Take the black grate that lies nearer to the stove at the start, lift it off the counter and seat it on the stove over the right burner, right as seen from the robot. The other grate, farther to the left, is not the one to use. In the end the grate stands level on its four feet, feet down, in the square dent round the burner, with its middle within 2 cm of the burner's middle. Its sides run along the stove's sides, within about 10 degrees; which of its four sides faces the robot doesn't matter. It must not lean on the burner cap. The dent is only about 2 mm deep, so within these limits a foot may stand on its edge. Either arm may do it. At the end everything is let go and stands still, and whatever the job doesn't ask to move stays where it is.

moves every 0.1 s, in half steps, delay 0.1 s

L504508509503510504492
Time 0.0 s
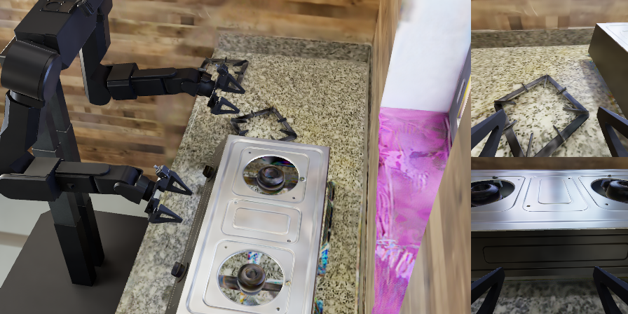C543 R469811529590538480479499402099e349802543 L508807639592535482481501402099e391805672

L506514513506520509492
L513522538513526514488
L520522541513530514493
L523524547515530514489
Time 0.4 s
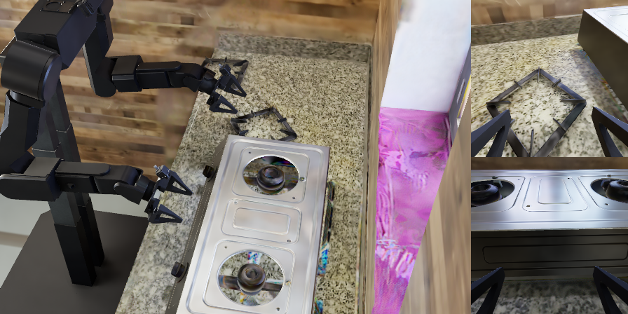C543 R469811529590538480479499402099e349802543 L508810641585543468464503407085e396802683

L521528545513530514493
L521530545513530514489
L520532543513532516493
L520532541513532518489
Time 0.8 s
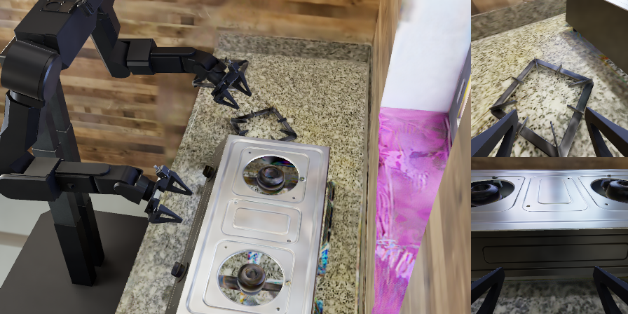C543 R469811529590538480479499402099e349802543 L511814649571553453441506419070e405794700

L518534539513530518492
L518534539513530518488
L517532536511528516493
L515524528508516511500
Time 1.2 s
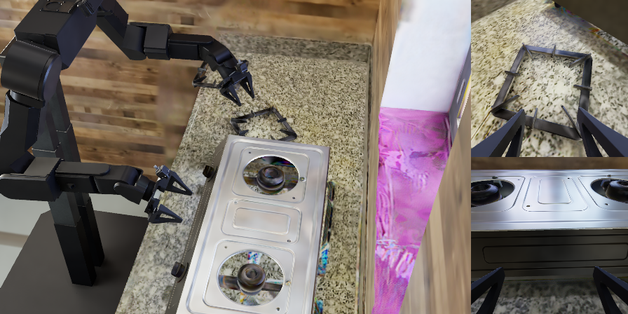C543 R469811529590538480479499402099e349802543 L513819655551565443422506437054e418784710

L510522523506512511493
L504520511504516511493
L513512518503512508500
L511508516503506506500
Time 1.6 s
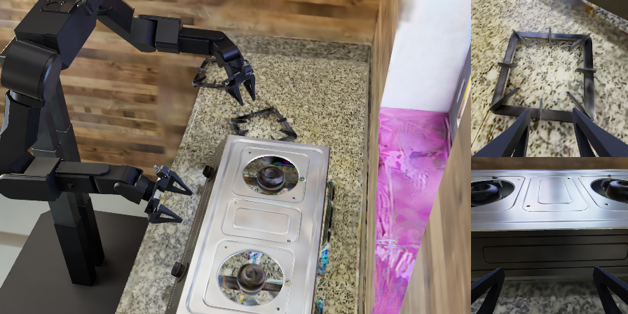C543 R469811529590538480479499402099e349802543 L514823658540571441415504447045e425779713

L506514513505506505492
L503514508503510506492
L509510515503510508500
L509508517505508505500
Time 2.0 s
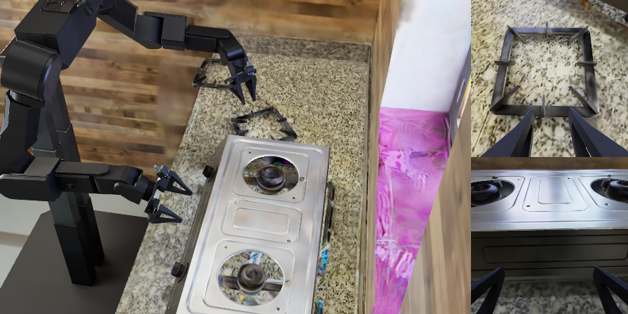C543 R469811529590538480479499402099e349802543 L515824660532573439411501454037e430776713

L508506513
L503506504
hold
hold
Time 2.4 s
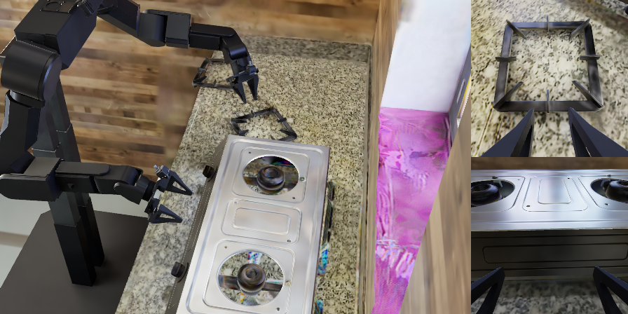C543 R469811529590538480479499402099e349802543 L516825662530574440410501456037e433774713

hold
hold
hold
hold
hold
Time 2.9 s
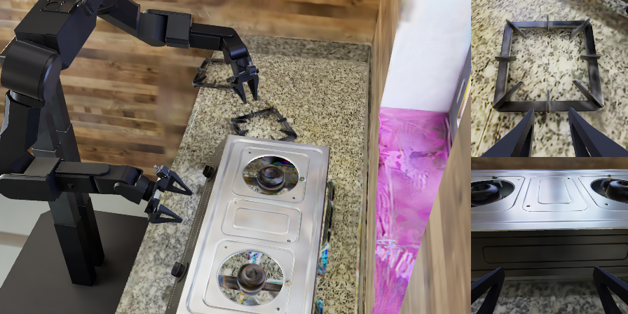C543 R469811529590538480479499402099e349802543 L516825662530574440410501456037e434774713

hold
L506516489
L513530481500502502500
L512534475
L509530472
L504526479
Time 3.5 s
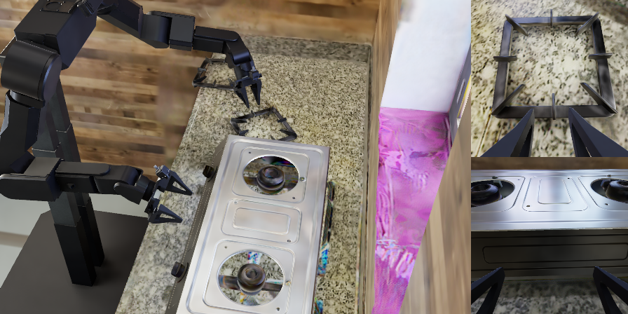C543 R469811529590538480479499402099e349802543 L519830661529575441410501457037e437774711

L503522483
L503516481498502500500
L503516481
L503516483
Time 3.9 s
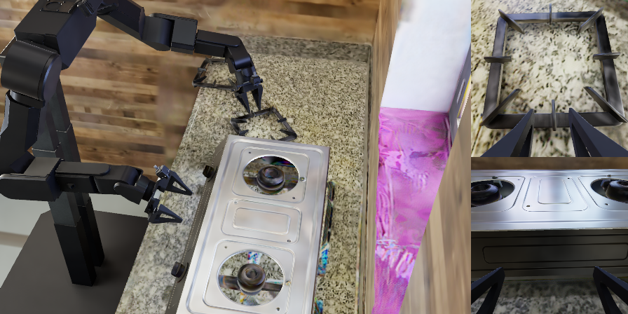C543 R469811529590538480479499402099e349802543 L519833659529575440409501458037e439775709

L503516483
L501514484
L501508486498502502464
L500504488498502502464
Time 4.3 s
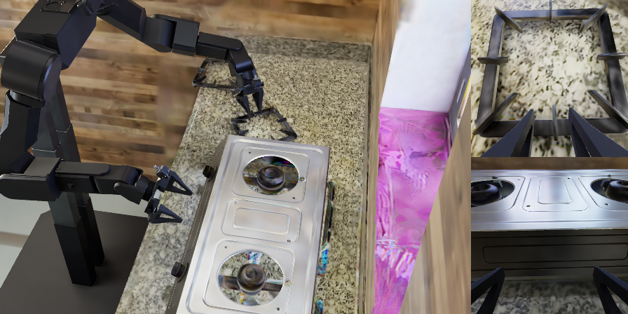C543 R469811529590538480479499402099e349802543 L520836658528575440409500458029e440775707

L501502492498500500479
L498502490
L498502490
L498502490
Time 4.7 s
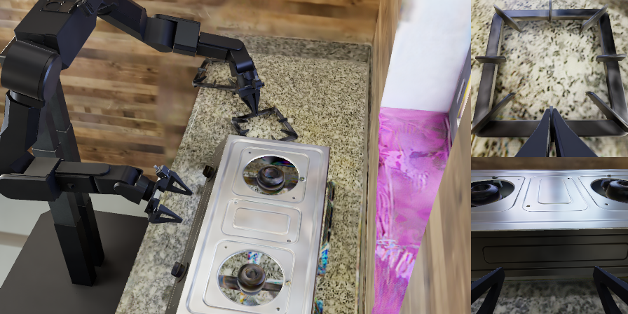C543 R469811529590538480479499402099e349802543 L521836658528575440409500458004e441775707

L498502490
L498502490
L497502492
L499502494
L500500498
hold
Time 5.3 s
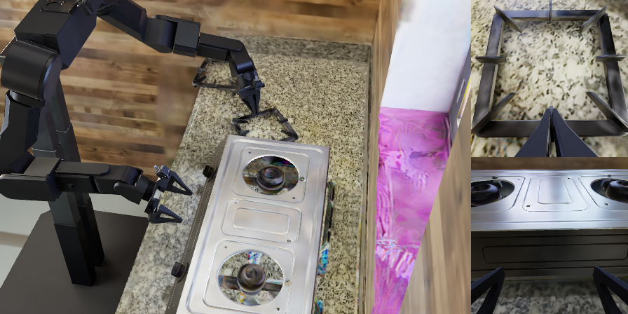C543 R469811529590538480479499402099e349802543 L521836657528575440409500458004e441775706

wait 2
R505488507500494502494 L500478500
R511476516501490504494 L500458500
R520458521498488500490 L500436500
R527448524497484496494 L505416503
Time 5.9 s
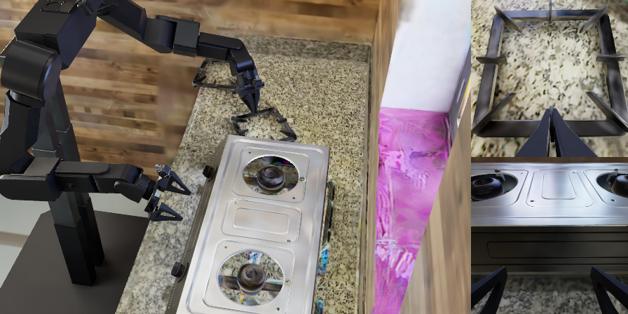C543 R469810531589543484482499402091e350802542 L519833656525576441409497458004e440775707

R525452524499484496500 L512412508499500492498
R522460520498486500494 L515406514500500490498
R523460526498484502494 L512406510501500492498
R525458526498486498500 L511408506501500492498
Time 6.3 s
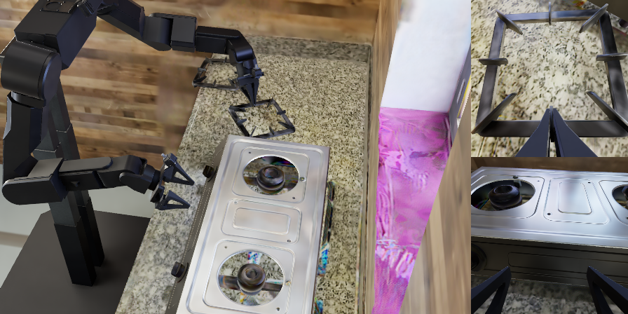C543 R473804536589545493492499400082e355803538 L518821655524577440409496459003e438775709

R525458526498486498494 L510408498500498490498
R524464530500484500494 L510402490500498490498
R525462526500484498500 L507406484500500490498
R525464526498486500493 L507414470500500490498
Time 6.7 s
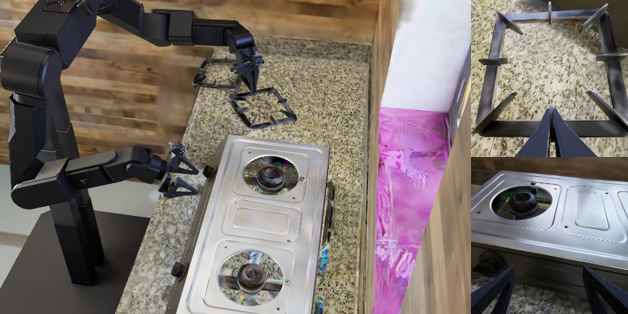C543 R477799541588547500501499400075e361803535 L518810654525577441410496457003e438773712

R526466530498484502493 L504418457498500490498
R526466532500484500500 L499424449498502490498
R526468528496486499494 L494440436499504492498
R524474532498484500494 L492450422499504492498
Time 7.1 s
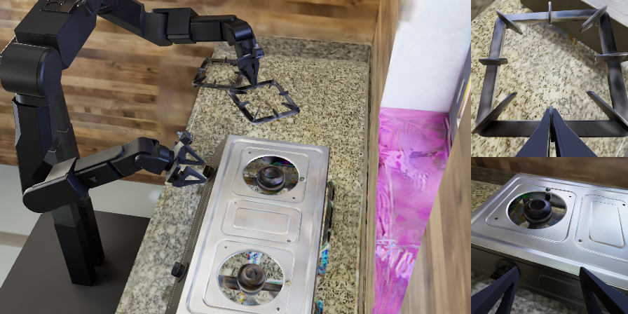C543 R481794547586550510512499401066e370804532 L518798647528578443412498453003e439773711

R524474532500486500500 L489456421497504492498
R526478528498488502494 L490462423496504491498
R527484534499484504494 L492472426499502492498e522506474
R529484533500484502500 L493474428499502494498e522500478
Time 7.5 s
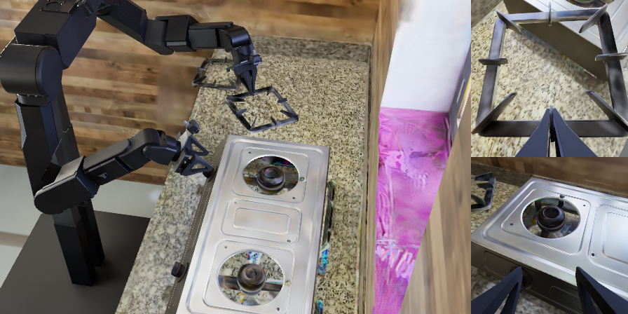C543 R485789553584551518522498402057e378804531 L516795633528577443412498453003e442777704

R528484531498486502494 L490474427501504492498
R527490534499486504494 L490476423499502492498
R527488536501486504500 L488474425497502492497
R529490535501486504494 L490472425497502494498
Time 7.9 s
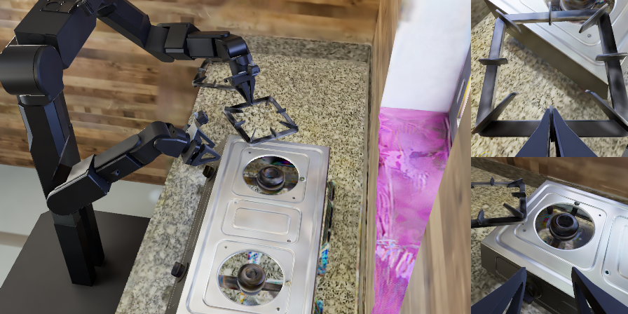C543 R489787559581553524530498405050e386803529 L515795621529578444412499452003e444779698

R528490540503486504494 L491474430497502494498e527498469
R525490536503486504500 L494474434497502492498e528492474
R517492527502490502500 L497474460501504492498
R519494525500492502493 L495476464497502494498
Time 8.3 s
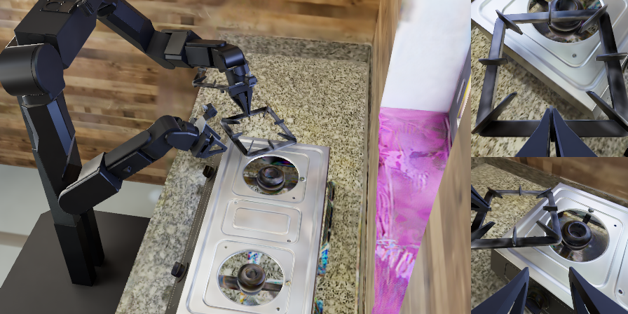C543 R494785565577556532539499408044e395802529 L512795607530578445412499452003e448781690

R520496531501490504493 L500476467499500494498
R522492532503488504500 L498476466499502494498
R517492523502492502500 L499476474497502494498e520486496
R509498515 L500476480497502494498e519482505
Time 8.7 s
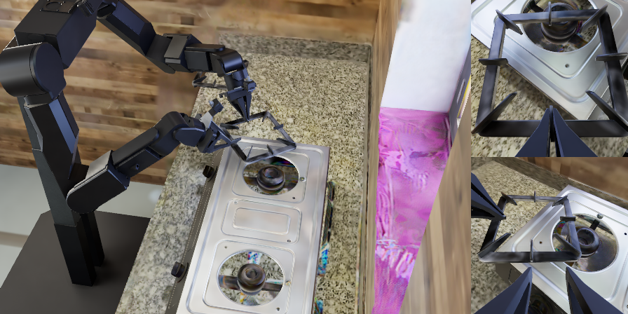C543 R497785569573558536544499410037e400801529 L511795601530578445413499451003e450782686

R504500511 L501476486499502492498
R504498509e508494490 L502476489499500494498
R503498508e508494488 L502478487499500494498
R501498504 L503476483499502494498
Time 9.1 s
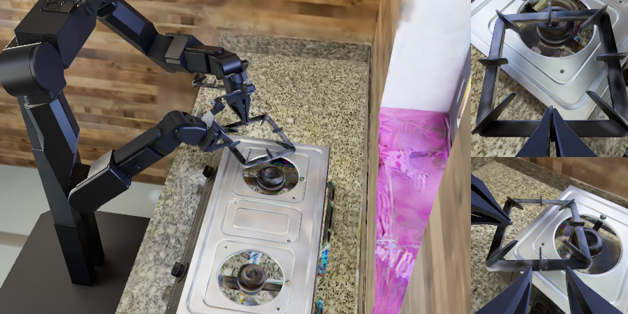C543 R498785571573558537545501411037e401800529 L511795599530578445413499451003e451781686

R503498495 L501474482497502494498e516484501
R504498497 L504476489497502494498e515484505
L504478499499502494498
L505480505
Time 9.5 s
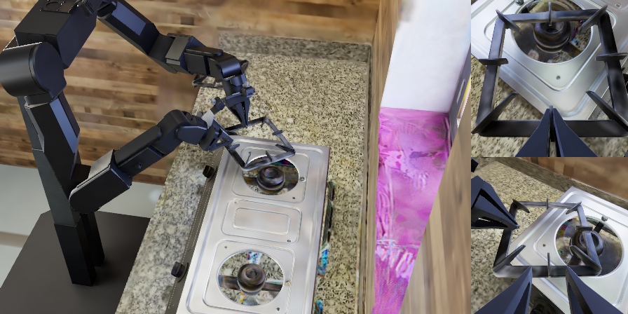C543 R498785571573558537546500411037e401800528 L510795595530578445413500451003e453780684

L505480505497500494498
L505480505497502494498
L505482505
L507486503
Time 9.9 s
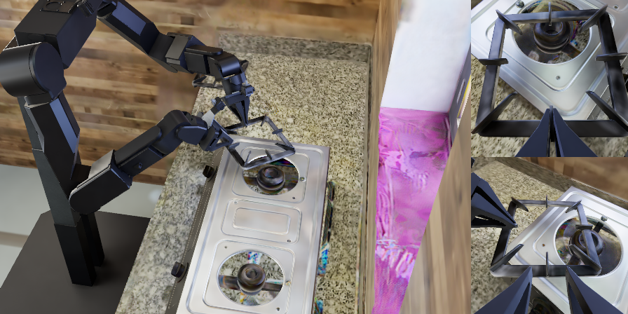C543 R498785571573558537546500411037e402800528 L510794596531577444412500452003e453780685

L504490501
L502496502
hold
hold
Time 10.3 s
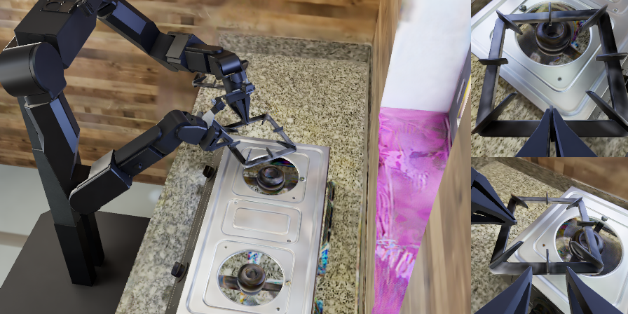C543 R498785571572558537546500411037e402800528 L511793596532577444412501452003e453780685

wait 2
R512512508500500502500
R523522514503500504500
R525526516501500506500
R522520518
R518512521502500502500
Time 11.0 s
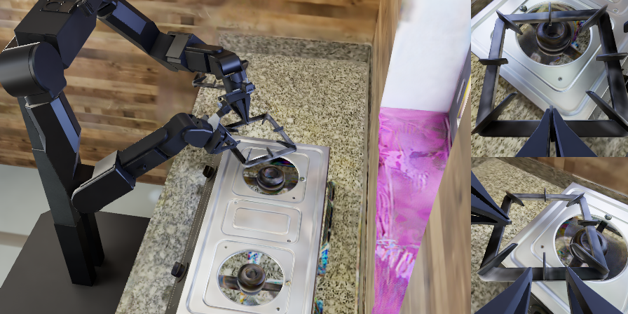C543 R501788571571559538546502411037e403799528 L511793596532576444412501452003e453779685

R513512516503500504500
R513510514
R513508514
R511506516
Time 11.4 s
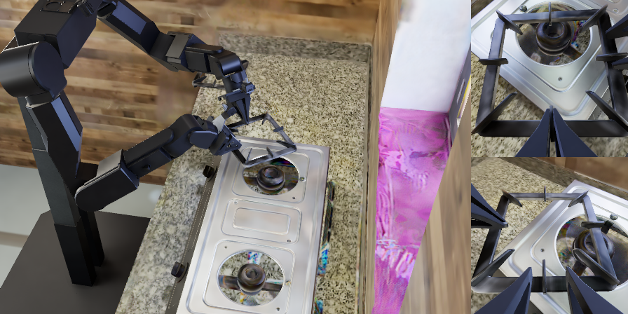C543 R504791573570560538546503411037e405799529 L511793596532576444412501452003e453779685

R511508516502500502500
R509506515
R506500511502500500463
R502498510500500500463
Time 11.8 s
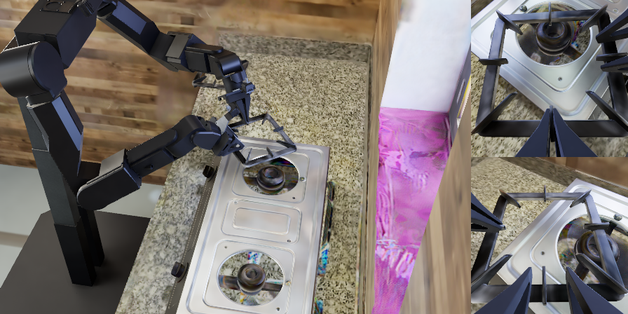C543 R506793574569561539546505411029e407799530 L511793596532576444412501452003e453779685

R500496510500500500479
R503496504
R505496503
R504496501
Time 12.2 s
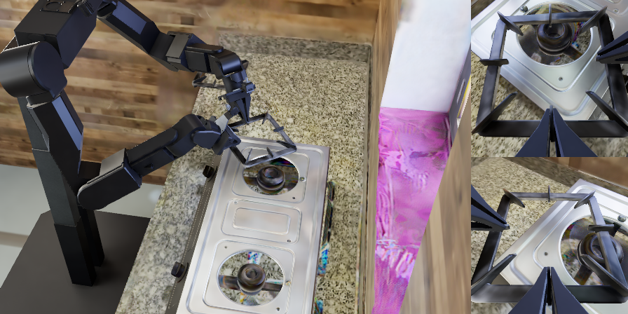C543 R505793575569561540547504412004e407799530 L511793596532576444412501452003e453779686

hold
hold
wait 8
L498502498502500500523
L498502498502500500523
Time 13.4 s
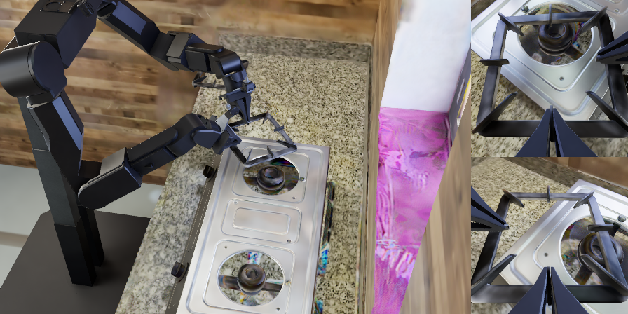C543 R506793576569561539546504412004e407799531 L511792596532576444413501452003e453779686

L498500498500500500516
R497490507
R495490507 L500504500
R497490507
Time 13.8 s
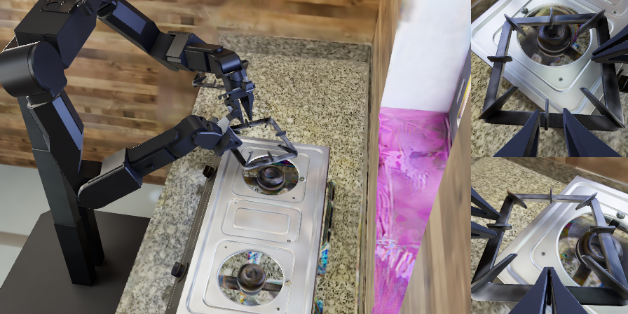C543 R506794575569562538545505411003e407799531 L511792596532576443412501452025e453779686

R497494505
R498498488 L488492525500500502513
R495498472 L474478548500500502513
R494500446500504500497 L470468567500498498507
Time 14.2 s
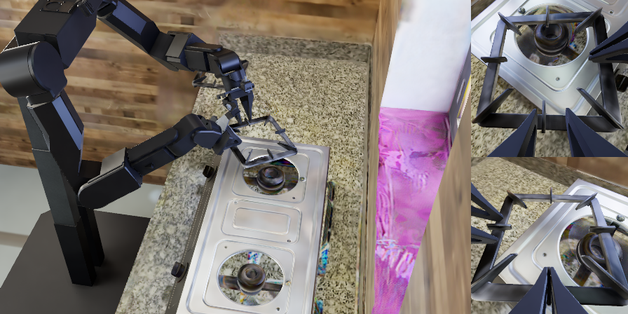C543 R506793575569561540546505412003e407799531 L509790597531576443412501453033e453779687

R495502418498514500497 L469470575
R495504428498514500497 L473478554e483472564
R488508435498512500497 L475476549e487464563
R485512432500512502497 L470480556
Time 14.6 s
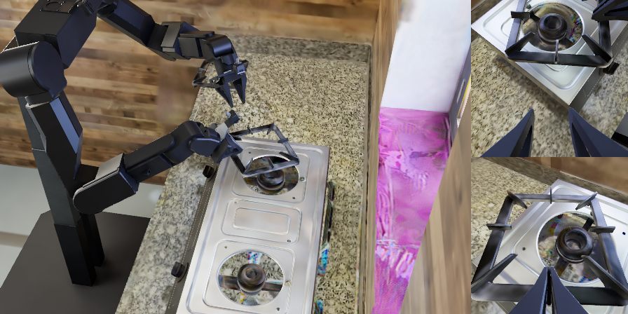C543 R506790563573560534540503409003e404798525 L504785609532575443413500451037e448776698

R483514422500514502497 L471474550
R485516417498516502497 L477482541
R483512420498516502497 L482488536e488466545
R484510426498516502497 L485490531e492462544
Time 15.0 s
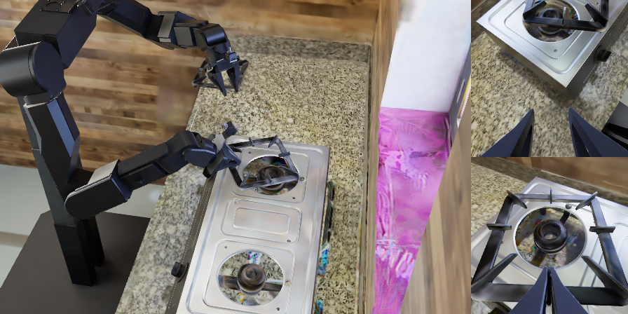C543 R505791550576559527532502405003e400798521 L499780616532575442412500452037e445771707

R485510421498516502497 L488498525506500499500
R485512419498516502497 L495496505
R483512422498514502497 L496498499
R483514422498514502497 Le508480511
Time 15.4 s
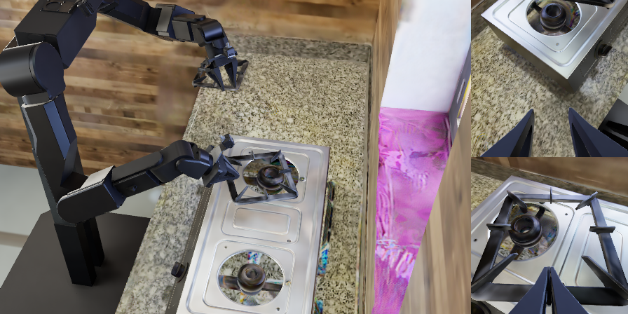C543 R504790536579559518522501403003e396797516 L498780620533576444413501451037e444767712

R485516419500516502497 Le508476513
R485520419501516504497 L499498506
R482522416499516506497 L503498506
R482520416499518504497
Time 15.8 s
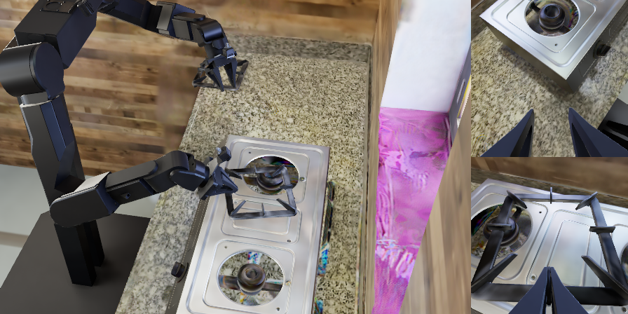C543 R503789523581558511513500401003e393795512 L498779620532576444413501451037e445765713

R485518419499516504497
R483522418499516504497
R482524414499518504497 Le508482509
R482522416499516504497 Le508482509
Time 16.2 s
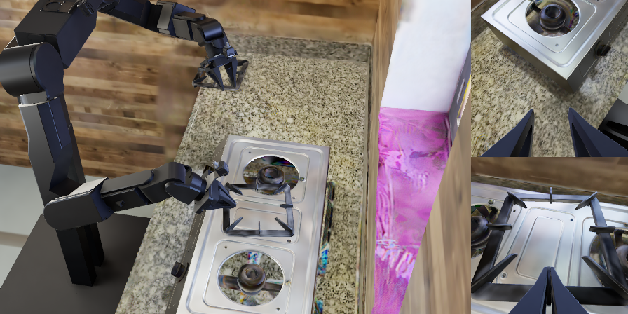C543 R502790511582557503505499400003e390794509 L498779620533576444413501451037e445765713

R482522416499516504497
R482526412499518504497
R480526416499516504497 L497500496
R481528418499516506497
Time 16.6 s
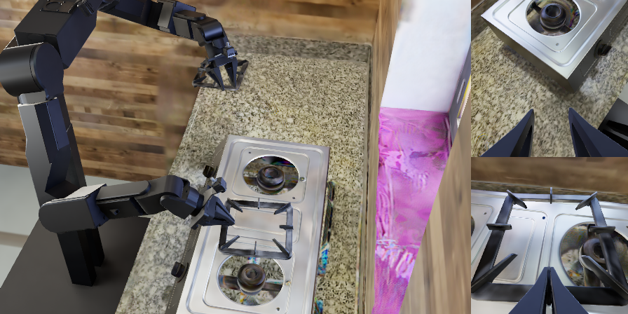C543 R500791496582556494493499400003e388792506 L498779620533576444413501451037e446763714

R482526424499516506497
R481526432499514504497
R484520446499510504497
R483520450497508505497 Le505488505
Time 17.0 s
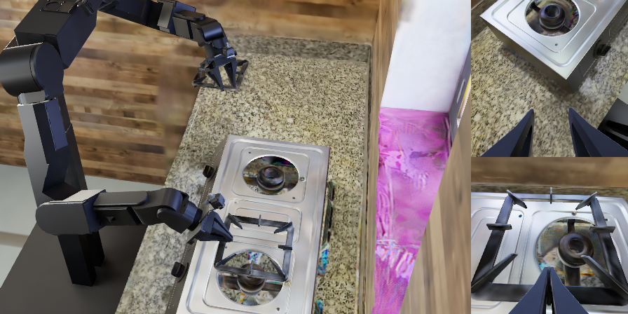C543 R499793485581557488486499401003e387791503 L498779620532576444413501451037e446762714

R484518456497506505497 Le505488505
R484516458499504504497 L501500504
R484516460499504504497
R485514462499506504497
